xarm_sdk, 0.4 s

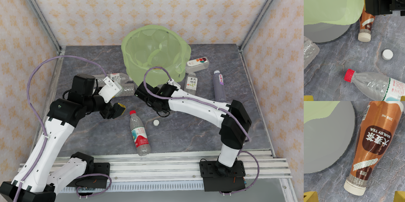R 296 -38 148, 58 -16 -80, -57 -78 -26, 54. L 223 148 254, 45 -58 -68, -78 -62 1, 61. Camera -151 37 947, 48 -3 -88, -2 -100 2
right.set_servo_cartesian([296.2, -38.4, 147.9, -162.0, -32.8, -46.2])
right.set_gripper_position(496)
left.set_servo_cartesian([223.1, 148.2, 254.5, 179.0, -46.8, -51.0])
left.set_gripper_position(559)

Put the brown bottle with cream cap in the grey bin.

right.set_servo_cartesian([288.8, -25.6, 119.9, -159.3, -22.2, -54.3])
right.set_gripper_position(530)
left.set_servo_cartesian([222.7, 148.3, 254.0, 178.9, -46.6, -50.9])
left.set_gripper_position(568)
